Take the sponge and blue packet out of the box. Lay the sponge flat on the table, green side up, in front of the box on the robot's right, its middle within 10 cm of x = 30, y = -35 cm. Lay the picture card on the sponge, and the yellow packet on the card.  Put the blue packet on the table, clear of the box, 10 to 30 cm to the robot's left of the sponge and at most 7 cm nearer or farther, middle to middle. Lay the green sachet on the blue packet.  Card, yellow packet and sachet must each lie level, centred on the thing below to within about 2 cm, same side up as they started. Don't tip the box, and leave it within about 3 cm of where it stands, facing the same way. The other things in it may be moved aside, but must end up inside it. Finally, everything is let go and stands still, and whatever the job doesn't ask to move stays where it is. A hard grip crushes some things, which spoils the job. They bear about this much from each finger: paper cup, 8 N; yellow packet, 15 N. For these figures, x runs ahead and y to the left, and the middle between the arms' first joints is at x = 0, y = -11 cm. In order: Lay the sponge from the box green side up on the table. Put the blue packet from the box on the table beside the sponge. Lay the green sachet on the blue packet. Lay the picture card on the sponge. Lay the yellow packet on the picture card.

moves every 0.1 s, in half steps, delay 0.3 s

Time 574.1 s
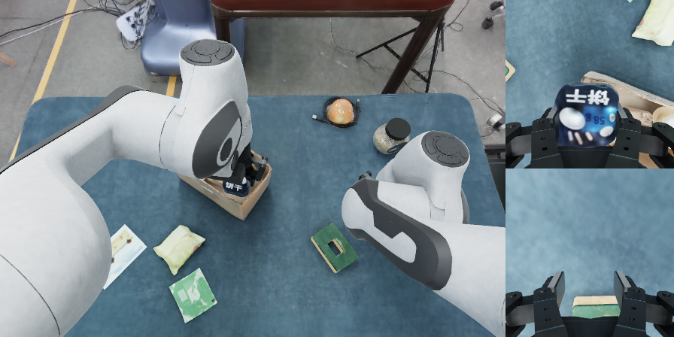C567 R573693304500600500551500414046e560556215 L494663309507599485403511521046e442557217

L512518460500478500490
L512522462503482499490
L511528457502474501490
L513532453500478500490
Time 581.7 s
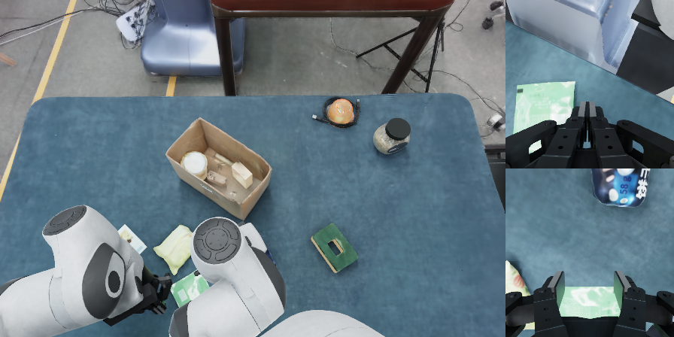C567 R482700267494600495552499414046e541556209 L449698248525588460412503452001e433551196

R489502495
R494502498
hold
hold
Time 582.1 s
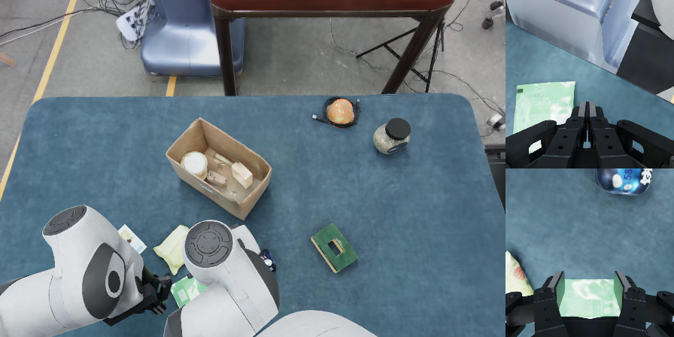C567 R479700266494600495552499414046e540556210 L449698248525588460412503452001e433551196

hold
R494526498 L503526499
R492546494 L505548498
R492544494 L507546499
R494532498 L508534501
R494522498 L507522505
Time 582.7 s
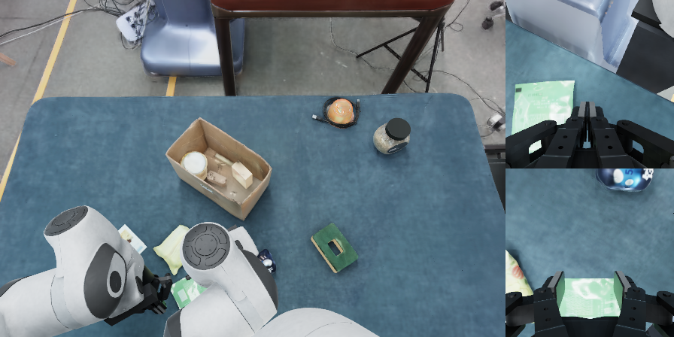C567 R478703265494600495552499414046e539557212 L448701247525588460412503452001e433552198

R492530492 L504530500
R493528497 L504528502
R497512503 L505512504
R497510501 L506508502
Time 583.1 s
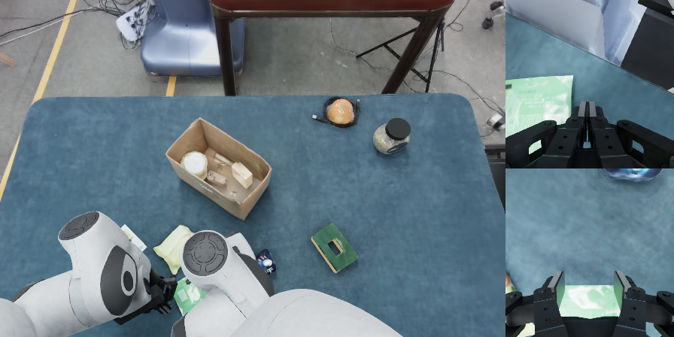C567 R477710264494600495552499414046e536560218 L449709247525588460412503452001e433553208

R498512499 L504512500
R500516500 L504516500
R499512502 L504512502
R499508502 L503506503
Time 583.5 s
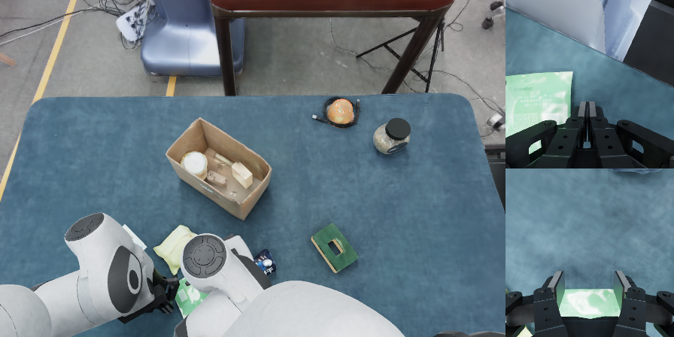C567 R476713264494600495552499414046e534562222 L450712248525588460412503452001e434555213

R497506501 L502504501
R499504502 L501506498
R499504502 L502504501
L502502501
